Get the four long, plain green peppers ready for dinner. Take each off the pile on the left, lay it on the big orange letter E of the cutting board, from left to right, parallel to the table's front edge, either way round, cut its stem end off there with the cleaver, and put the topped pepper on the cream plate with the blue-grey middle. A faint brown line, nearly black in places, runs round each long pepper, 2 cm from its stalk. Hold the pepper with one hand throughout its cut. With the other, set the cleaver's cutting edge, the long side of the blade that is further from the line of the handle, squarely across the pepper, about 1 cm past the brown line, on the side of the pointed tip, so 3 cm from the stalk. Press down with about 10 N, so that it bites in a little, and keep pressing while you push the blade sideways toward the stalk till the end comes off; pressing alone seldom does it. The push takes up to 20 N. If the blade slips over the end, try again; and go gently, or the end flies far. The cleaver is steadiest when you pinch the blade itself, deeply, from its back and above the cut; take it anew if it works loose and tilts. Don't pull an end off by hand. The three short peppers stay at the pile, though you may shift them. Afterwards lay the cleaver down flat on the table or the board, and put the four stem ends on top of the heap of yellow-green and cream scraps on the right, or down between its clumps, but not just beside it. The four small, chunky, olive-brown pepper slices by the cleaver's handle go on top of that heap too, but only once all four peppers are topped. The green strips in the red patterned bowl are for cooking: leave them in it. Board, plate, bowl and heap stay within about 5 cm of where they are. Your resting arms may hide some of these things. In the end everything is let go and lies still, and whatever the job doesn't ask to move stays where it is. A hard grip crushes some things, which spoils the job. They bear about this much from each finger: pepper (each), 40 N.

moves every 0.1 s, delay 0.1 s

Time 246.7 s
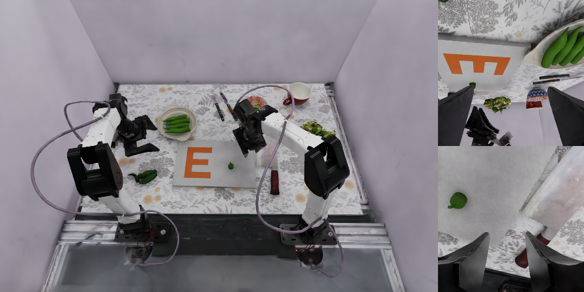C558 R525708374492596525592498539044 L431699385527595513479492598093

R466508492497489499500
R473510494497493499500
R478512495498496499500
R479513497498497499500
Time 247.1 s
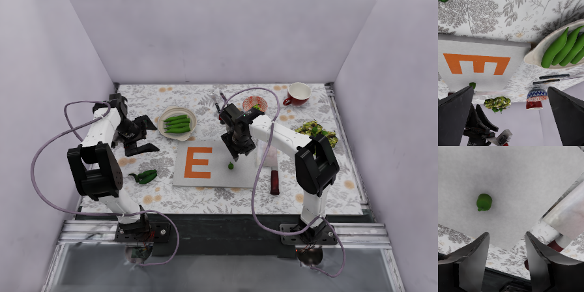C558 R516710372490597522587498548044 L431699385527595513479492598093

R481511499
R482511501
R483509502
R483510502
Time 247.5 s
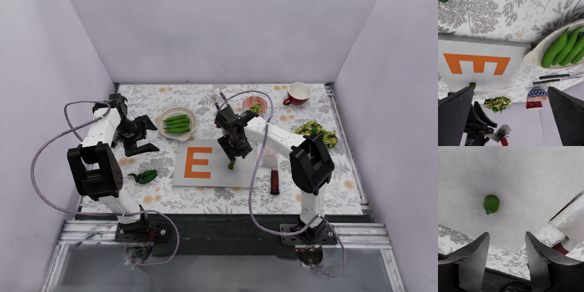C558 R513712370491597520586498551044 L431699385527595513479492598093

R482511502
R483513502
R483514501
R486512502
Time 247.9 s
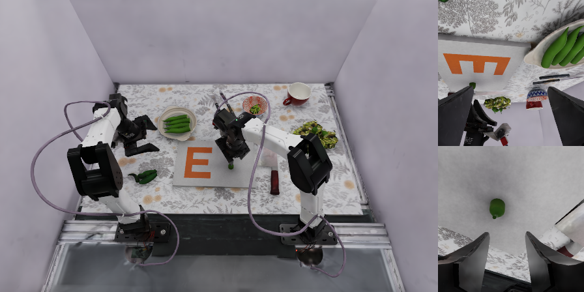C558 R511714370490597521586498551044 L431699385527595513479492598093

R488510502
R490509502
R490508501
R491508501
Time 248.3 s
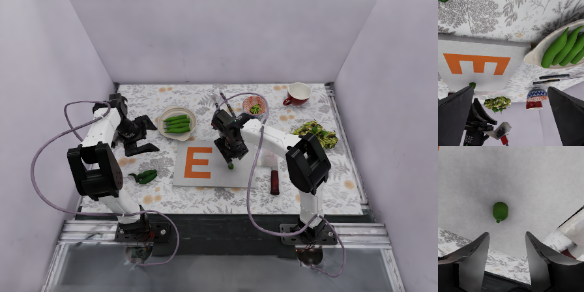C558 R510714370489597521586499551044 L431699385527595513479492598093

R492507501
R493502502
R495497504
R497495503
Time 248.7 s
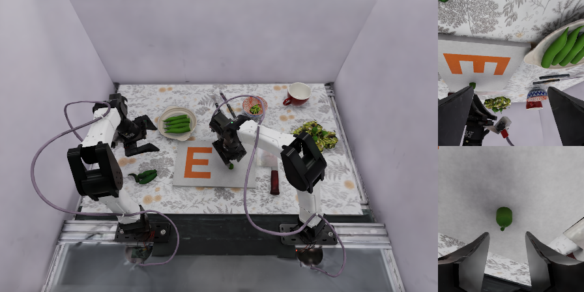C558 R508717369490598519586498551044 L431699385527595513479492598093

R499498501
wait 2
R501508499
R500516500
R500523499
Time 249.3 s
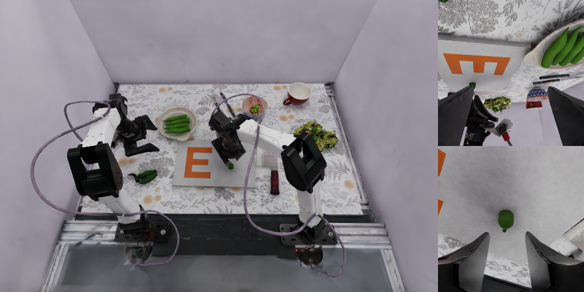C558 R507716371489597521586499551044 L431699385527595513479492598093

R502531497
R504529495
R504523496
R503514497
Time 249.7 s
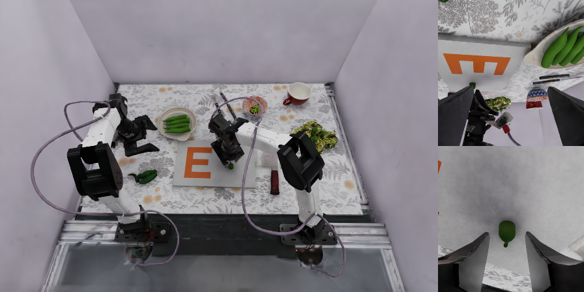C558 R506722371488597521586499551044 L431699385527595513479492598093

R504510496
R505510495
R506510494
R507510494498500498494
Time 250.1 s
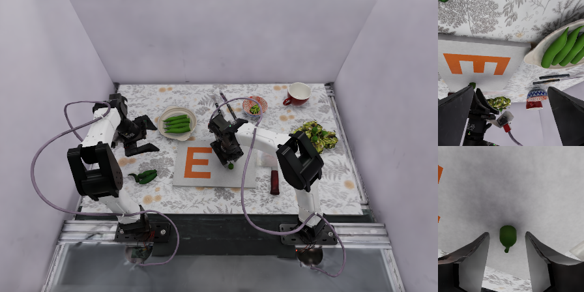C558 R506722372487597522586500551044 L431699385527595513479492598093

R506509494498500498494
R504506496499500499488
R501502499500500500488
R500500500500500500488
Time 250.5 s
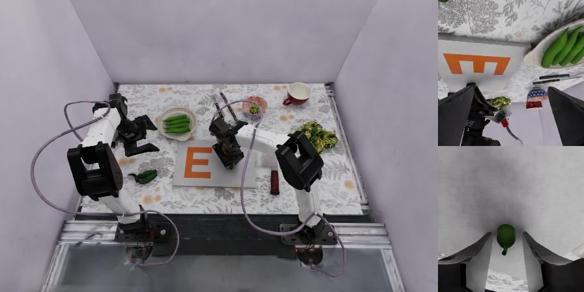C558 R507725370489597521586499551033 L431699385527595513479492598093

R500499500500500500488
R500499500500500500488
R500499500500500500488
R500499500500500500488
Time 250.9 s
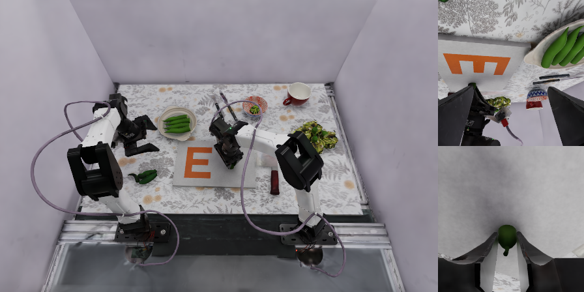C558 R507725370489597521586499551022 L431699385527595513479493598093

R500499500500500500494
R500499500500500500494
R500490500500500500494
R500481500500500500504
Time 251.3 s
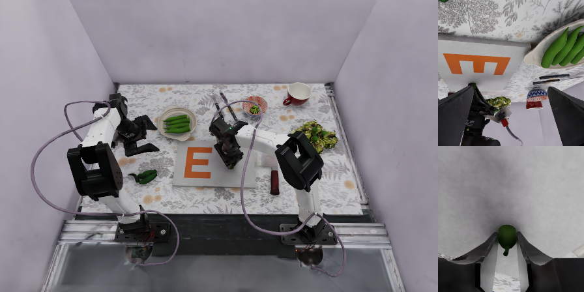C558 R507725370489597521586499551022 L431699385527595513479493598093

R500473500
R499464502
R498468502
R499475501
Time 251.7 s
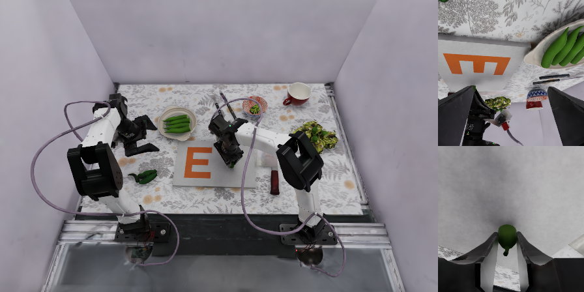C558 R507721370490598520586499551022 L431699385527595513479493598093

R501482499
R500483500
R499483502502500502500
R498483502503500502500
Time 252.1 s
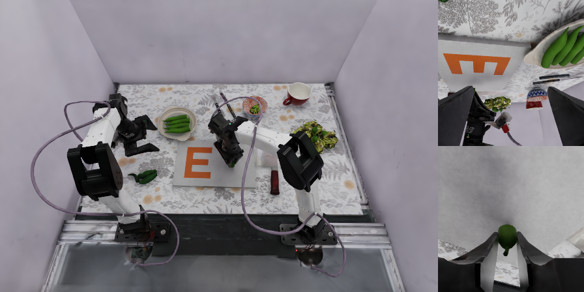C558 R508720370491598518586498551022 L431699385527595513479493598093

R497484503503500503500
R497486503503500503500
R498492502
R500498501
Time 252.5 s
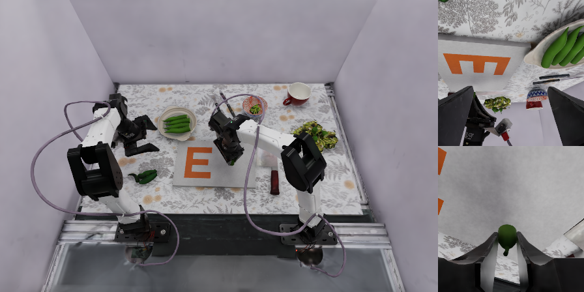C558 R507716370489597521586499551022 L431699385527595513479493598093

R501503500
R501504500
R501504500
R501504500
R501504500
R501503500
R501503500
R501503500
R501503500
R514499506500504499500
R527494511500507499500
R533491513501508499500
R542488516501511499500
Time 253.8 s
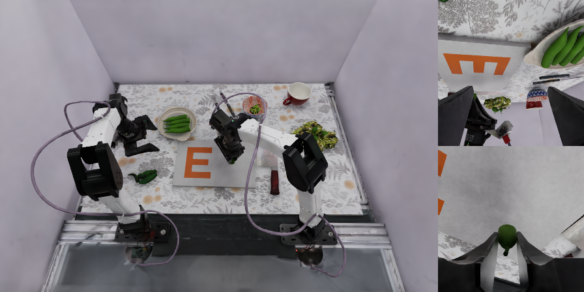C558 R509715372489597521587499549022 L431699385527595513479493598093

R546484515502511500500
R541484513502510500500
R544487512502509499500
R545489513501509499500
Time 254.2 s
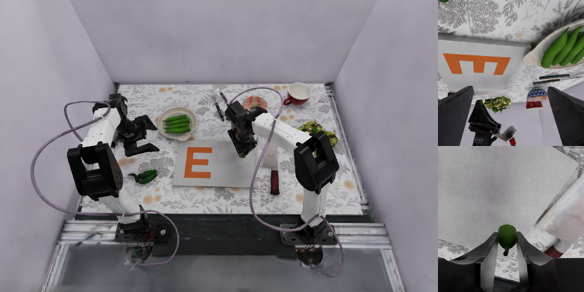C558 R520711377490596525593500537022 L431699385527595513479493598093

R544492512501508498500
R547493513501509498500
R547494513501508499500
R546495512501508499500
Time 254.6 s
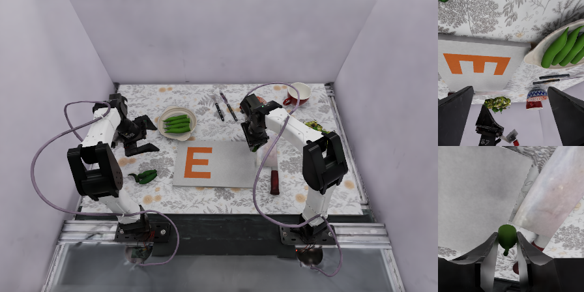C558 R532709382493596527596499527022 L431699385527595513479493598093

R547495513501508499500
R546496513501507499500
R543496512501507499500
R544496513502507500500
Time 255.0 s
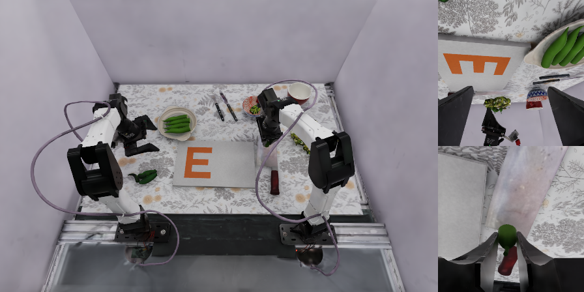C558 R546708387497596528599499516022 L431699385527595513479493598093

R544496514502507500500
R542495514502507501500
R542495516503507501500
R541494519503507501500
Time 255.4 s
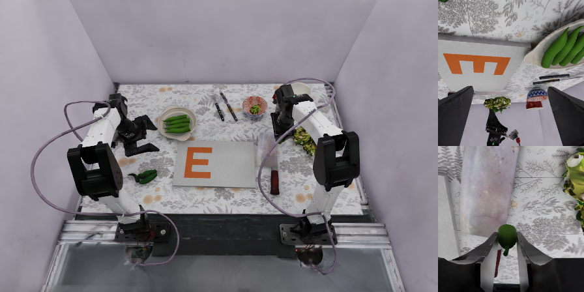C558 R560708390501596528600497505022 L431699385527595513479493598093

R539494521504507501500
R539494524504507501500
R540497524503507501500
R539500523502506501500
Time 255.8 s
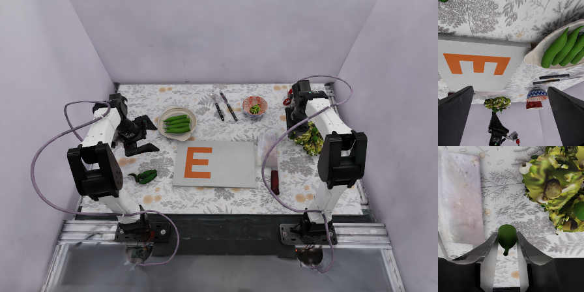C558 R573706394504595531600497494022 L431699385527595513479493598093

R538503521502506502500
R534504519501505502500
R528504517501504502500
R521504515502503501500
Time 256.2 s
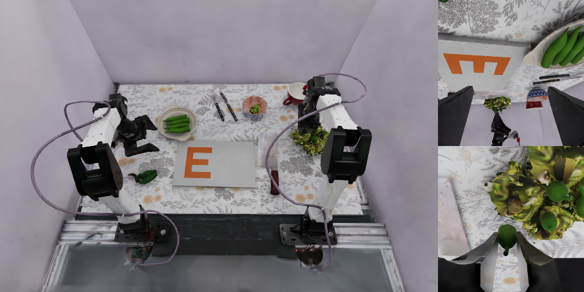C558 R585706399507595532599498485022 L431699385527595513479493598093

R515507511
R512508510
R511510511
R509509510
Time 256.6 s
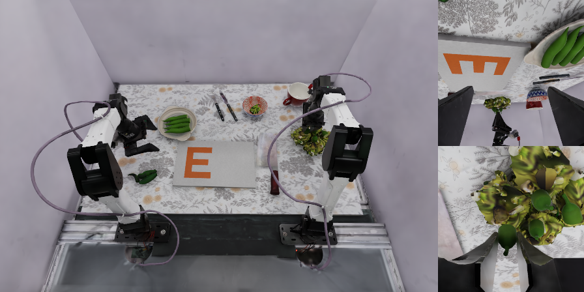C558 R590708401508595532598498482022 L431699385527595513479493598093

R508509509
R507509508
R507511508
R507513507
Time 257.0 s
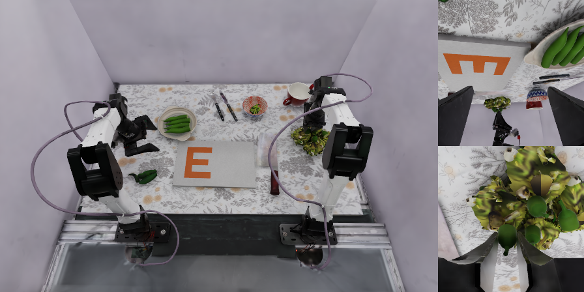C558 R591709402508594532598498482022 L431699385527595513479493598093

R507514506
R505513504
R504512502
R503511501
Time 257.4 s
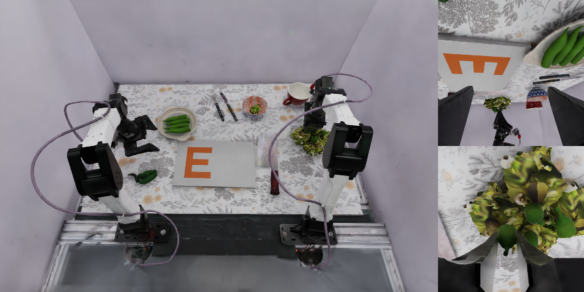C558 R592710403508594533598498482022 L431699385527595513479493598093

R503510500
R503510500
R503511500
R503510499498499502514
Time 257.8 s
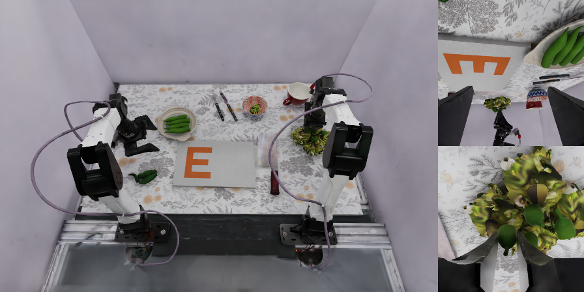C558 R593710404508594534598498483022 L431699385527595513479493598093

R501507500499499501511
R500503500500499501509
hold
R499498500
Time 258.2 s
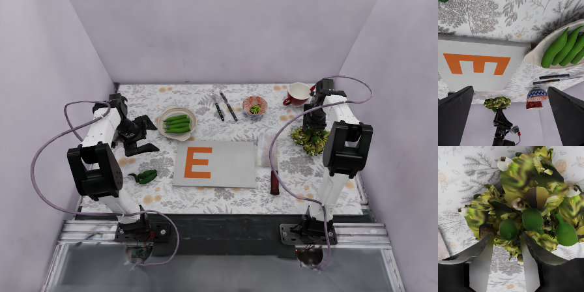C558 R593713403506594532599499484033 L431699385527595513479493598093

R500497500
R500497500
R500497500
R500497500
R500498500
R500497500
R500498500
R500498500
R500498500
R500498500
R500498500
R500498500
R500498500
R500498500
R502487492
R504476483
R508470470500500500540
R510470460499500500540
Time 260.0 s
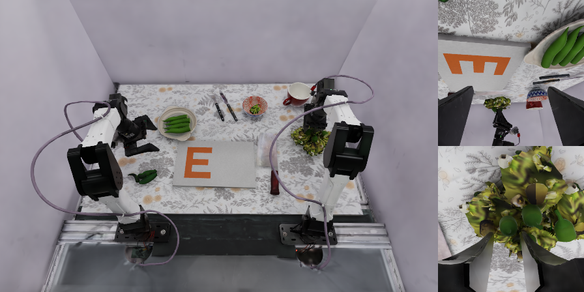C558 R594710402506594534599499484038 L431699385527595513479493598093

R508480463498500500540
R507488460497499500522
R507494458496498501517
R506497459496498501507
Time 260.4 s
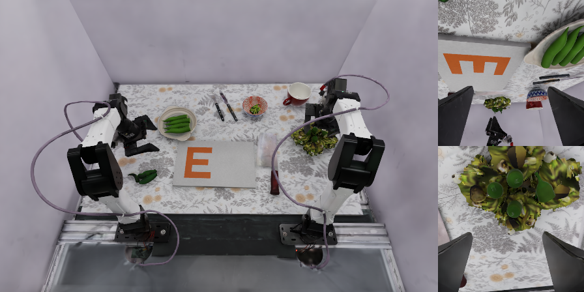C558 R596702392508593536598499482089 L431699385527595513479493598093

R508492458497498501500
R508490459
R506493461497498501500
R507494458497498501500
